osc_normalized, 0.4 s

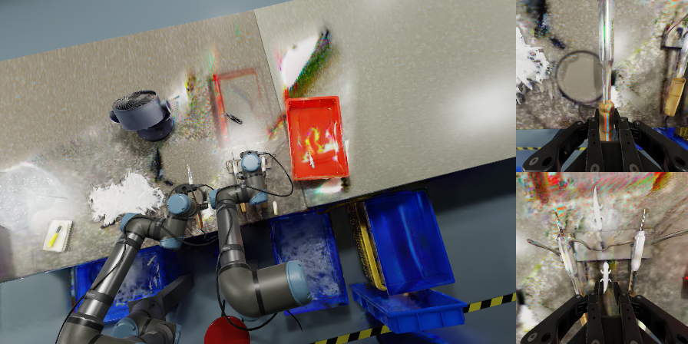R 529 -369 63, -1 0 -100, -14 -99 0, 32. L 431 -88 112, 0 0 -100, 0 -100 0, 29. Camera 320 -351 1340, 18 -4 -98, -22 -98 0

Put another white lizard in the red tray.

[0.003, -0.006, -0.227, -0.001, 0.003, 0.017, 0.27, 0.000, 0.000, 0.000, 0.000, 0.000, 0.000, 1.00]
